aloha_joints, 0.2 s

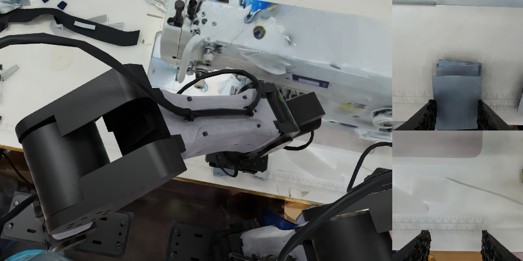R joints -67 94 57 -46 -18 -67, 164 -396 64, 33 1 -94, 0 -100 -1, 44. L joints -57 103 63 -49 0 -58, 167 -116 32, 0 0 -100, 1 -100 0, 36. Camera -3 -2 708, 30 -7 -95, 17 -98 12
[-0.994, 1.802, 1.097, -0.863, -0.005, -1.014, 0.38, -1.173, 1.636, 1.001, -0.808, -0.319, -1.163, 0.47]

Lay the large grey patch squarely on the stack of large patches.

[-0.989, 1.830, 1.098, -0.843, -0.009, -1.010, 0.36, -1.173, 1.636, 1.001, -0.808, -0.319, -1.163, 0.47]
